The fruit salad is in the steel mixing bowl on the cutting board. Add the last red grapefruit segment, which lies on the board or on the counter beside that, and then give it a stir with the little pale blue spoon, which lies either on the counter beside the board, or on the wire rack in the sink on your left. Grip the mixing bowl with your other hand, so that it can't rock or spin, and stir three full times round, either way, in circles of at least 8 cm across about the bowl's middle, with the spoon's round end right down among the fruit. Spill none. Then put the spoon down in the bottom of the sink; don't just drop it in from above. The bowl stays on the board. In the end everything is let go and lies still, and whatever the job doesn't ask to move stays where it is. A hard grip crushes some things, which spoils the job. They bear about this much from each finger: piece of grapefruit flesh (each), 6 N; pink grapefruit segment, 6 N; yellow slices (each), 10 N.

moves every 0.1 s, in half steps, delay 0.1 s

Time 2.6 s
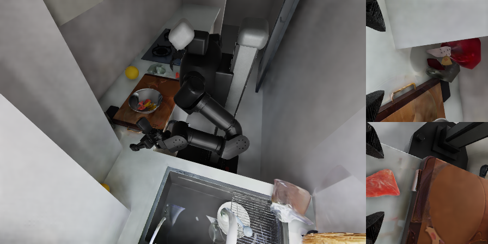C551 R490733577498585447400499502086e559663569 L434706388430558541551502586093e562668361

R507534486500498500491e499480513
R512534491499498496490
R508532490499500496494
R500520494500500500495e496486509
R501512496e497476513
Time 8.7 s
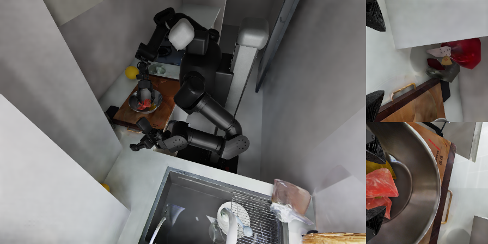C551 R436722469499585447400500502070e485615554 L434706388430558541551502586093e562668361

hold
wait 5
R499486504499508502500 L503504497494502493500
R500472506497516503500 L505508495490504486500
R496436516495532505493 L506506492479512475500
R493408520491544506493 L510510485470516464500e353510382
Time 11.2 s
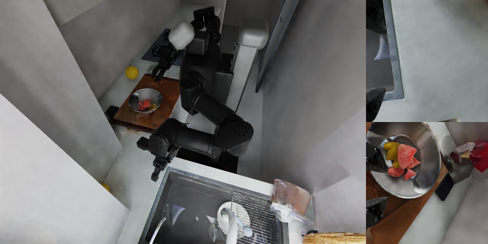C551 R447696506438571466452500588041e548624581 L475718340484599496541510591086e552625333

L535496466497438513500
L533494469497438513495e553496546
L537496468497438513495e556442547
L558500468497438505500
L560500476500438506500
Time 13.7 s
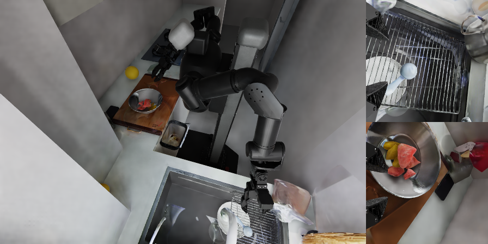C551 R447696506438571466452499588041e548624581 L588725294510588453401514504068e568591362

L514506492
L508502498e493500489
Le491498490
hold
hold
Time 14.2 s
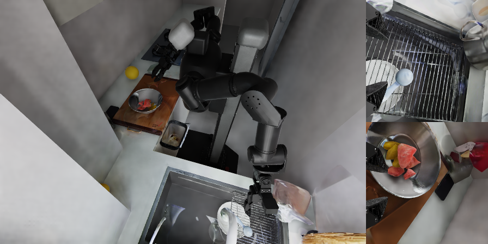C551 R447696506438571466452499588041e548624581 L591726292510588453401513503068e566592358

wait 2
L491506490502498501500
L482514478505498505500
L463534454511502510500
L453552438514500515500e469552428
L461558446512500513500e475560436
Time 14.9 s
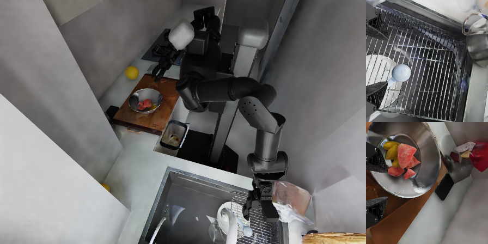C551 R447696506438571466452499588041e548624581 L587731286507591459400508501068e564596352

L481556466511502510500
L496542486508500506500
L500526492505500503500
L500514500
L500506500
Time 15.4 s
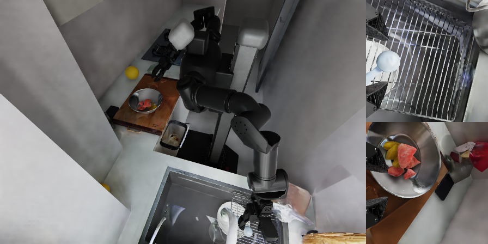C551 R447696506438571466452499588041e548624581 L583741280500594465400501502068e561607343

hold
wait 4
L499504498
L498510499
L498512499
L500508500
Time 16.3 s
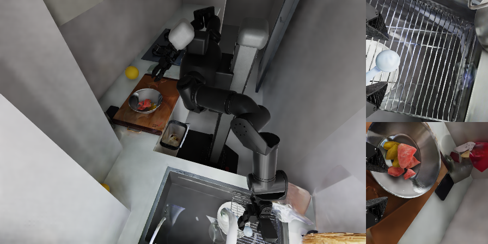C551 R447696506438571466452499588041e548624581 L583743280500594466400501502068e561608342

L501506498500502500500
L501508498
L499512498
L498508499
L499508498
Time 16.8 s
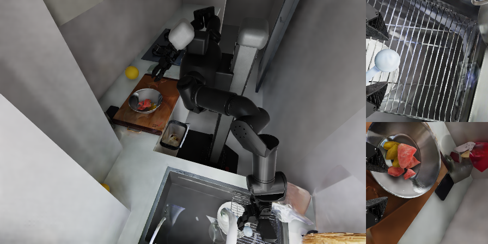C551 R447696506438571466452499588041e548624581 L583745280499594466400500503068e561610342

L501508498498502501500
L499512498
L499508498
L501506498
L501508498
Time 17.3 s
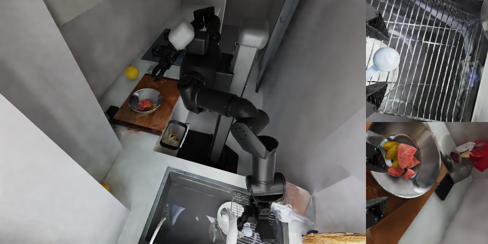C551 R447696506438571466452499588041e548624581 L582747280499594466400500503068e561612342

L502510499
L500508500
L501508498
L501510498
L501510498
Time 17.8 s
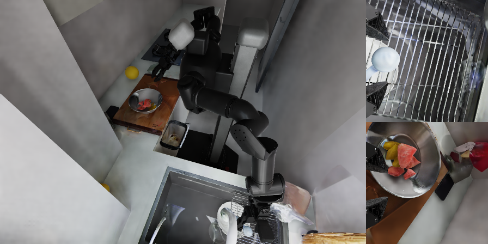C551 R447696506438571466452499588041e548624581 L582749280499594466400500503068e562614342

L502506499
L501508498
L501510498
L500500500
L500500500
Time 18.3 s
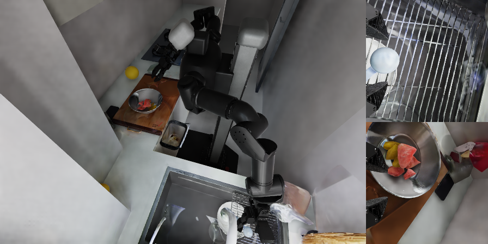C551 R447696506438571466452499588041e548624581 L583751279499594465400500503068e562616341

hold
hold
L501496502500500500460
L499490502500500500460
L499494504500500500460
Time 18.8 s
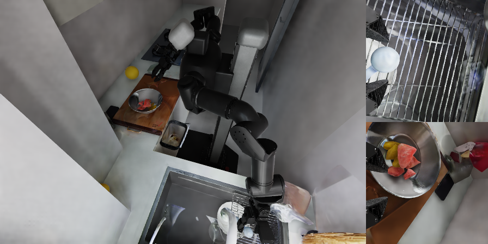C551 R447696506438571466452499588041e548624581 L583750279499594465400500504053e562616341

L500500506500500500460
L499500504500500500460
L499500504502500499460
hold
hold
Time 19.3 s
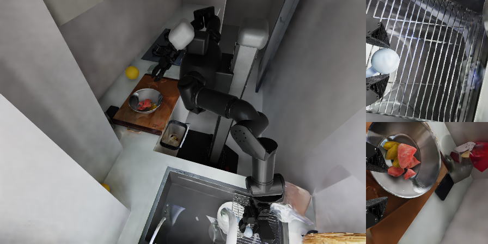C551 R447696506438571466452499588041e548624581 L583750279499594465400500503044e562615342

hold
hold
L501484504
L500466508
L498426523498502499490
L494400539495504497490
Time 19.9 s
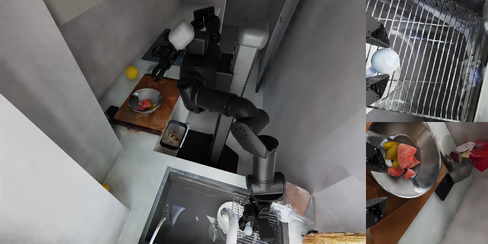C551 R447696506438571466452499588041e548624581 L582745282499594466400500504044e561609343

L483404569491516488490
L468422591487526483490
L446440609489528482490
L439446607489528480490
L415456593495532489490
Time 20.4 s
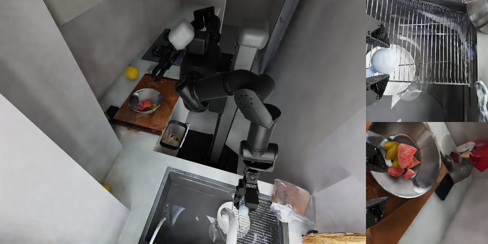C551 R447696506438571466452499588041e548624581 L574726302504590457404515524044e559586355

L401466580501534496490e448450497
L389474550503536497490e436462476
L380486540510536497490
L371488522508538500490
L368492518509538502490
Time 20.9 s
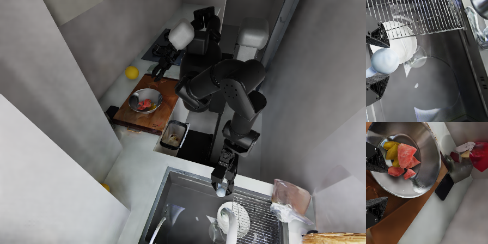C551 R447696506438571466452499588041e548624581 L550719317495591459415518550044e548575354

L368492518509536502490
L366492519509536502490
L366492527507538502490e452484492
L368490533507540502490e460488496
L369488543511534503490
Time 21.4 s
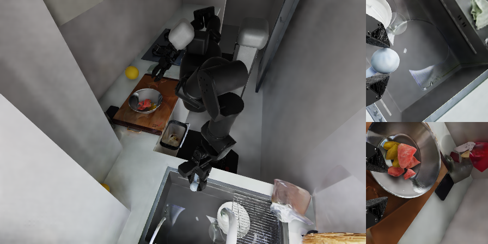C551 R447696506438571466452499588041e548624581 L514718324482594472438512578044e532571349

L373488550513530503490
L377490566522518505490
L383490574530504504490e476498496
L389488581532500504490e491508488
L386486584531500508490
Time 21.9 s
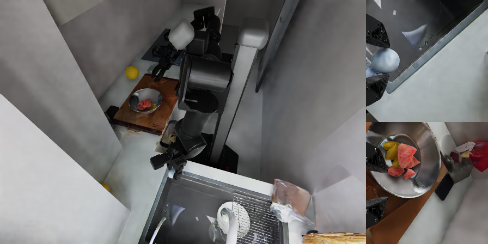C551 R447696506438571466452499588041e548624581 L486716342478597494448493585044e521569348

L393488588529500509490
L398488591529500507490
R493492489498502499500 L401488596531500506490
R486484477495504495500 L404486598531500506490e484554448
R476464446491510490500 L411484602533498506490e486562448
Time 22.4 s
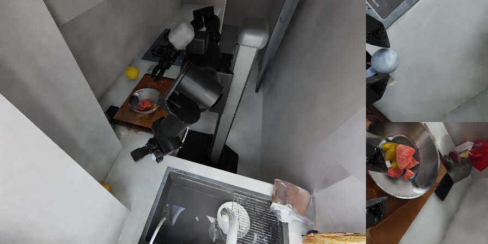C551 R447695505438571466453502588041e545622581 L462713366475594522446468578044e516576340

R469450423488514487500 L415482607535496507490
R479442404488514487500 L428480612533496506490
R489442402486516485500 L437478616533498506490
R507444395485514483494 L447476621535498505490e475578459
R520446395486514485494 L456474625535496505490e473584462
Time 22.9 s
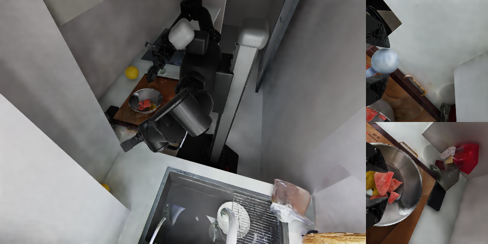C551 R442682484443575466469519593040e522608576 L445709395471583548445444562044e509591329

R537448397486512487494 L467472627535494505490
R548452398486512485500 L479470632534496503490
R530482411486512485500 L489470629533496502490
R511510425486512487500 L491468631534496503490e447590489
R503526456493508489500 L497474613528498503490e449586495
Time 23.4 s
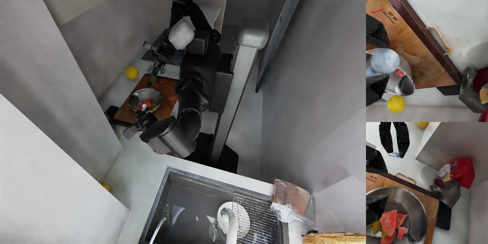C551 R448673460447577463487535593034e505599566 L438701428465564569445427540044e499610323

R500526475496502493500 L497476598523498502490
R496514491e483524498 L496484563517498502490
R499508496e493522504 L500490539511500501490
L495498514
L497500505
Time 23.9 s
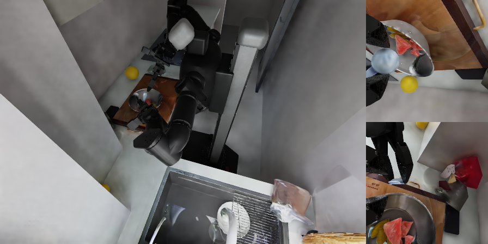C551 R448676455450578463491538592034e497602562 L438697446464551578446421527044e489624323

L496502499
L495500497
L495500497
L495500497
L495500497
L495502497
L498502499
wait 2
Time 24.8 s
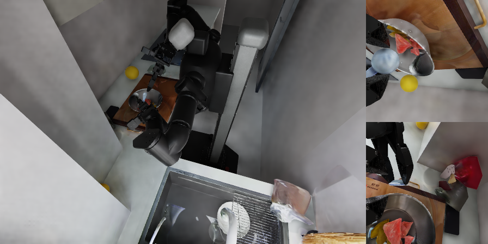C551 R448676455450578462491539592034e497602562 L437697446463551578446420527044e488625323

hold
R495508497501498502500
R490516492
R483536482498498501492
R475548476499498502492
R478552479500498500491
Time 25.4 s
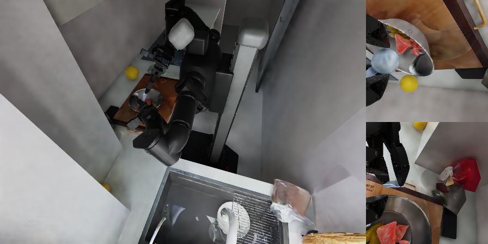C551 R444680453448576461489539591030e494604560 L437697446463551578446420527044e488625323

R480546480501498498495
R486530487
R492520492
R499510496500500500476
R501506498500500500476
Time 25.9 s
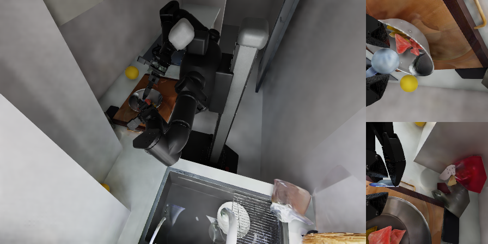C551 R440687449449576461488539591020e488608555 L437697446463551578446420527044e488625323

R504504499499500498485
R503504497
R503502497
R503502497
R503502497
R504502499
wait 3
L500498500500500500519
